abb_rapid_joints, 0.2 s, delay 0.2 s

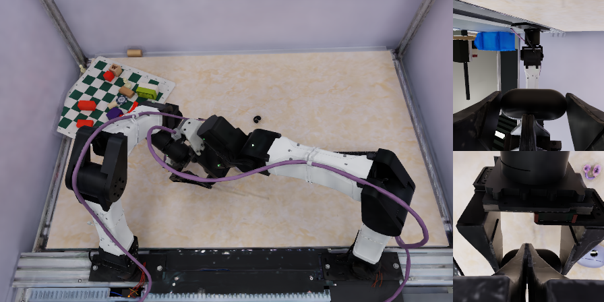R joints 60 99 81 -30 -1 -1, 224 91 147, 29 59 -75, 88 -47 -3, 0. L joints -17 107 70 -69 52 -70, 221 76 122, -42 -70 -58, 87 -49 -3, 69. Camera -156 10 960, 47 3 -88, 0 -100 -4
T_ROB_R: MoveAbsJ [60.4,99.2,81.4,-30.0,-0.8,-1.3], vmax, fine, tool0;
T_ROB_R: g_MoveTo 0.0;
T_ROB_L: MoveAbsJ [-17.2,107.4,70.2,-69.4,52.3,-70.3], vmax, fine, tool0;
T_ROB_L: g_MoveTo 68.8;

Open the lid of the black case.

T_ROB_R: MoveAbsJ [59.7,95.9,76.6,-28.5,-1.2,-1.4], vmax, fine, tool0;
T_ROB_L: MoveAbsJ [-17.1,107.4,70.2,-69.4,52.3,-70.5], vmax, fine, tool0;
T_ROB_L: g_MoveTo 27.7;
